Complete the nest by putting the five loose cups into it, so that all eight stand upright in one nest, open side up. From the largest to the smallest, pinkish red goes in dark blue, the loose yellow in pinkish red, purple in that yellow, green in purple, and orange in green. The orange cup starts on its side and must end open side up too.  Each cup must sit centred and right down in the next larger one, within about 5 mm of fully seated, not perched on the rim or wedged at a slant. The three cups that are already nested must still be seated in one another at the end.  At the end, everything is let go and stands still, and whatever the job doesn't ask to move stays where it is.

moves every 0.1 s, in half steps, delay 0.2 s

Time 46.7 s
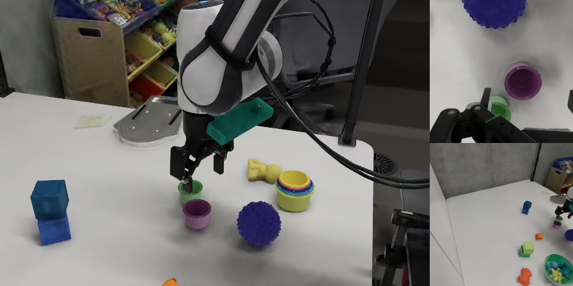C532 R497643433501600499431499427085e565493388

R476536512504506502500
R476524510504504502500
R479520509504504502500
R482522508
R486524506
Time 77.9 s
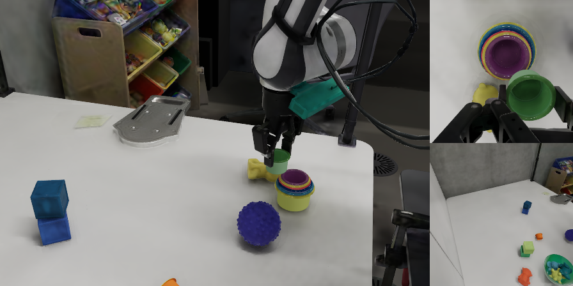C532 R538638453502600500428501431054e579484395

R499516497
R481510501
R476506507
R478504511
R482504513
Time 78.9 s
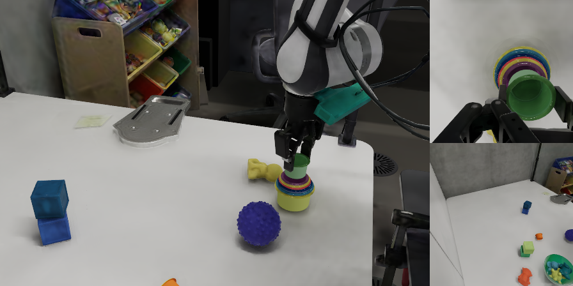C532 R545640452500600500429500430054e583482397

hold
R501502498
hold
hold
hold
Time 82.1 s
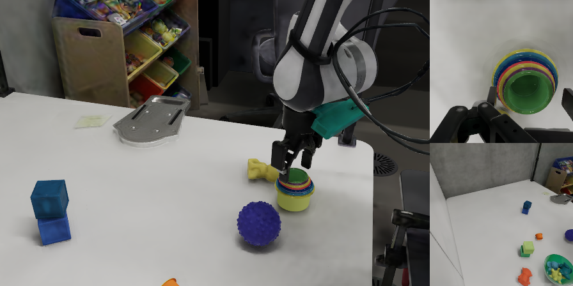C532 R545647452500600500429500430075e580487401

R501484498
R501468498
R477438479499500497500
R454408459497498496500
R415410425492498489500
R385422400489498483500
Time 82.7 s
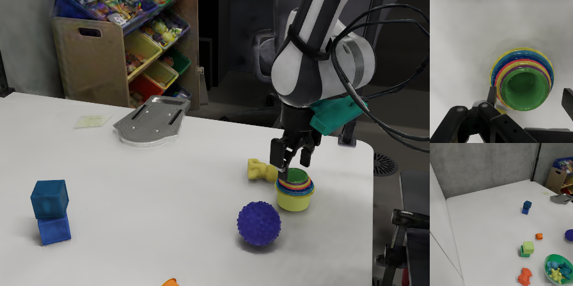C532 R544645451500600498429499430075e580486399

R369450385486496475500
R366476386485496469500
R369494394482496466500
R367508404482496466500
R364520411481496463500
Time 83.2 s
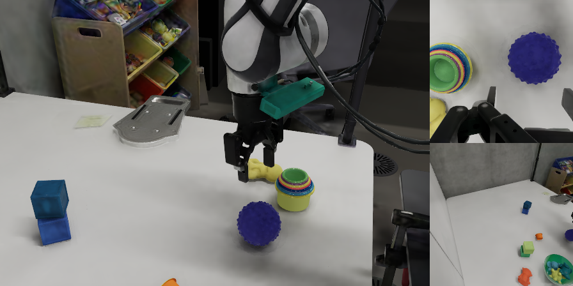C532 R518631427512598484432496427075e574484387

R360526414481496463500
R356530412481496463500
R350534411483496464500
R358556409486496467500
R366576406488498471500
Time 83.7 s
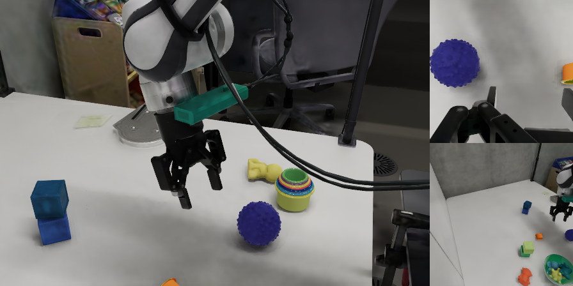C532 R493630405532589468435496424075e560500385

R402602425493500478500
R424614446499502488500
R450592475505504496500
R479572489507506495500
R489544499507506495500
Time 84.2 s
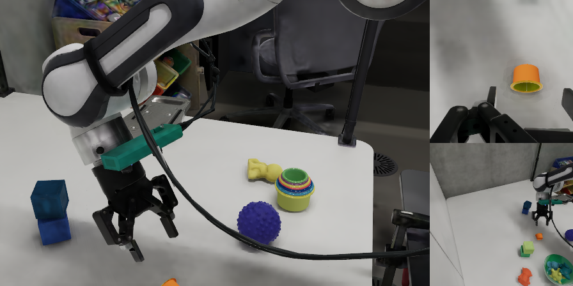C532 R479642389543582461437496422075e549525384

R493522501507506495500
R495510502507506495500
R497508501507506495500
R500510500507506495500
R501512498507504495500
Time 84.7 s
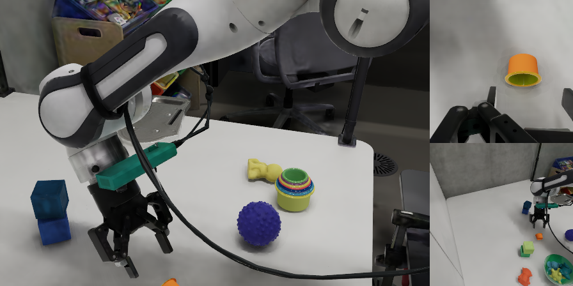C532 R477648388543581461437496422075e547534384

R503514499507504495500
R503512499506502497500
R502508501
R503504504
R502502505
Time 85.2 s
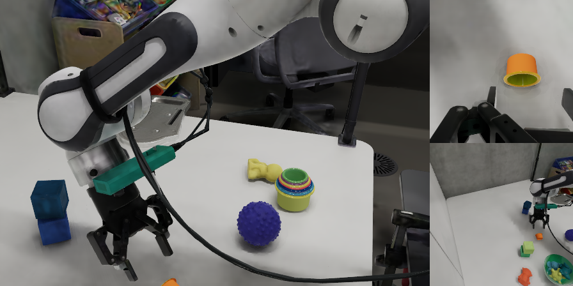C532 R477650387544581461435499424075e547535383

R503502506
R502502505
R502500505
hold
hold
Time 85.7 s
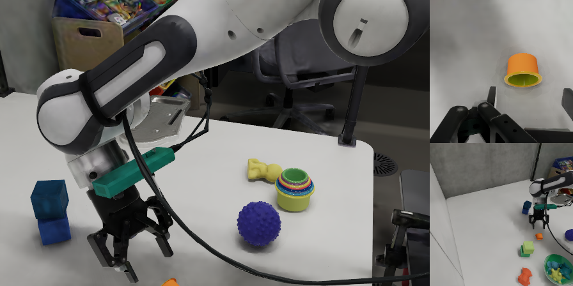C532 R477650388544581462435500424075e547536383

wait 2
R504508497
R507514495
R516530488500500500500
R526542482500502500500
R527548478
R528548477
R523536478
R517524482
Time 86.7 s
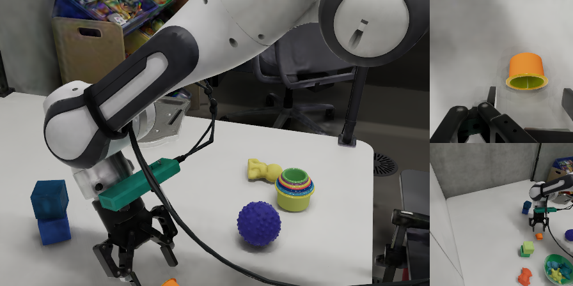C532 R480656386544582463435501424075e547536382

R510512485
R506506489
R505502491
R503500490
R503500490
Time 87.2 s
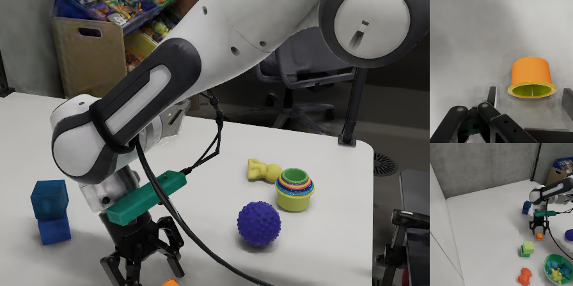C532 R482660385544582463435501424075e547536382

R503500490
R503500490
R503498490
R502496492
R501496494
R500494496
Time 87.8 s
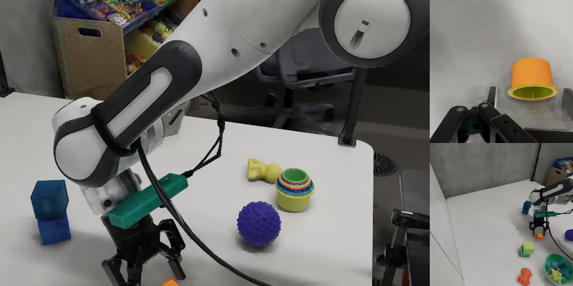C532 R483661384544582463435501424075e547536382

R502496496
R501498498497502501460
R501498498497502501460
R500498500497502501460
R500498500497500501460
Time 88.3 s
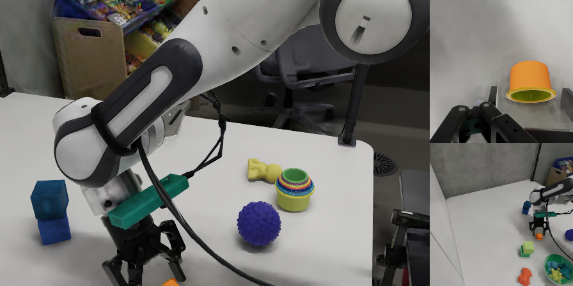C532 R483660383544582463434501425063e547535381

R499498502499500502460
R499498502499500502460
R500500500500500500460
R500500500500500500460
hold
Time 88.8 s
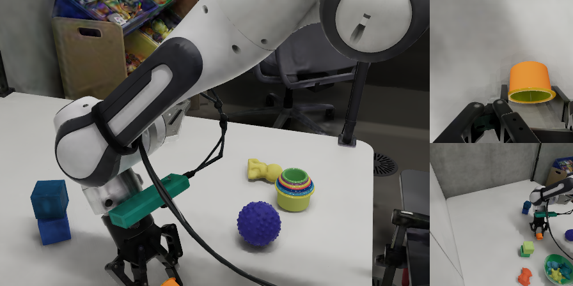C532 R483660384543582462434500425051e547533382

hold
R500486500
R500472500
R502432501499500502490
R504396502499498506490
R518362517498494521490
R533340531497488535490
R571350558500484552490
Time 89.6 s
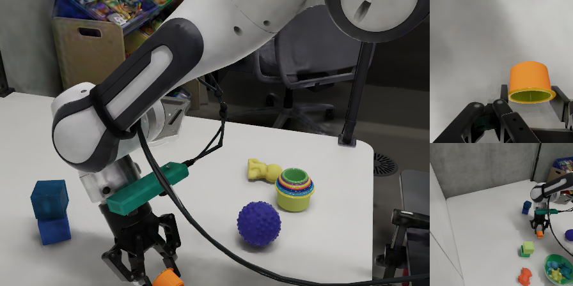C532 R482652384541583462435498424051e549526382

R607366580500480559490
R651410592503476563490
R700462584505472559490
R732514567508468554490
R740544551510466553490
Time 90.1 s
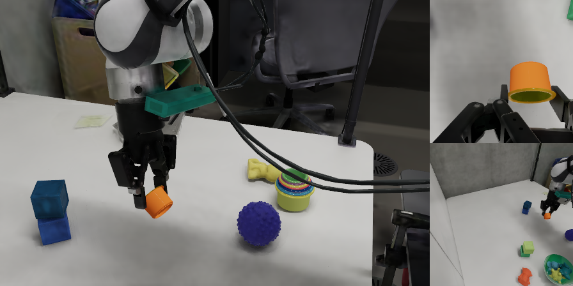C532 R479620408500595470452474416051e567491387

R714546541514468550490
R642520535517474541490
R589486554520478543490
R543470550519482537490
R533466561521482541490
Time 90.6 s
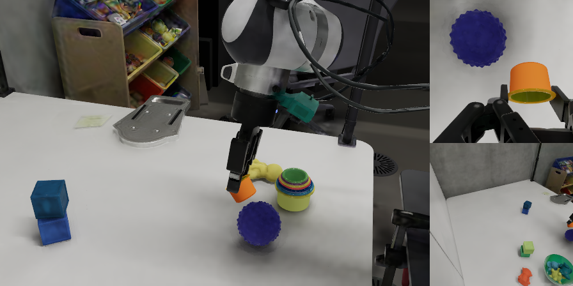C532 R514628418478594473474468409051e587477393

R529472561520484535490
R535476571521482541490
R531478569519484537490
R538480582523484542490
R528484576521486536490
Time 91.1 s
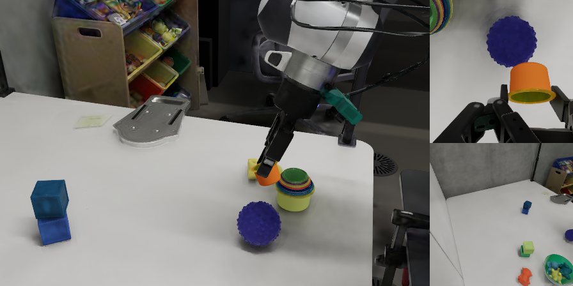C532 R526625428458589482491476403051e600474399

R536486590526486541490
R519490576520488535490
R523512585521486541490
R530534597524486544490
R514558589520490540490
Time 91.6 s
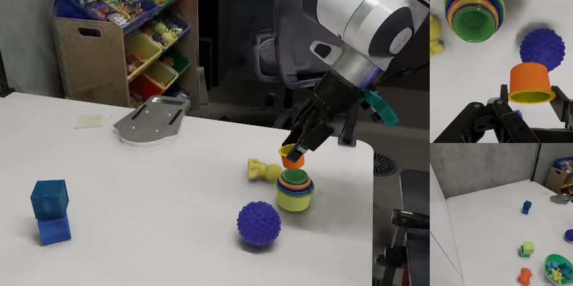C532 R540624440443582490502489401051e613476406

R500578581516494534490
R480574564509498525490
R462562550506498519490
R457536543504500514490
R459516544503502511490
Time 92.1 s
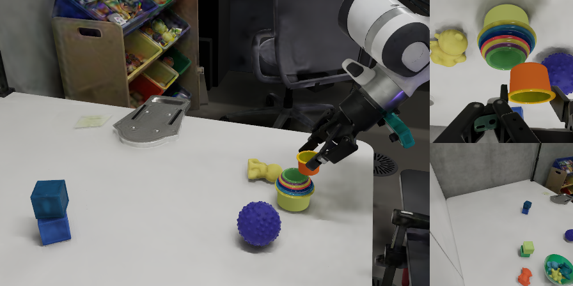C532 R548635446434574493508498400051e622483416

R465504545504502509490
R470500543505502507490
R472500540505502507490
R473502538503502506490
R476504532503502506490
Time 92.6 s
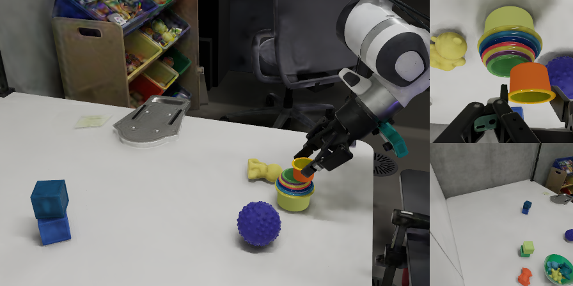C532 R546638447432573493509498400051e623488421

R481504524
R488506514
R497506505
hold
hold
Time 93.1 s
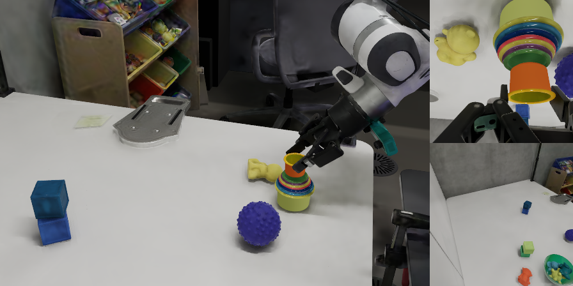C532 R542639452430571495508500400051e622490422

R502498496
R502496496e509500500
R502496496e509500500
R502496496
R502496496
R502496496
R504498497
R505500496
